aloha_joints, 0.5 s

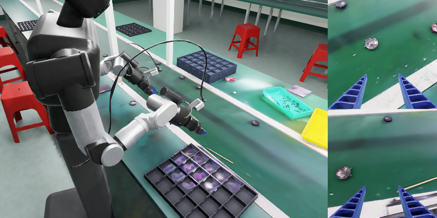R joints -15 -8 18 -107 2 62 -78, 483 -109 90, 75 15 -64, 23 -97 4, 59. L joints 11 22 -5 -128 15 60 83, 375 240 82, 71 -11 -69, -14 -99 1, 59. Camera 82 -803 788, 24 76 -60, 95 -30 0
[0.189, 0.383, -0.081, -2.231, 0.265, 1.049, 1.442, 0.57, -0.269, -0.141, 0.310, -1.864, 0.032, 1.089, -1.369, 0.57]

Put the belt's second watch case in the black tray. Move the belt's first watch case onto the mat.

[-0.165, 0.433, -0.060, -1.927, 0.368, 1.224, 1.445, 0.56, -0.515, -0.131, 0.462, -1.607, 0.002, 1.126, -1.206, 0.57]
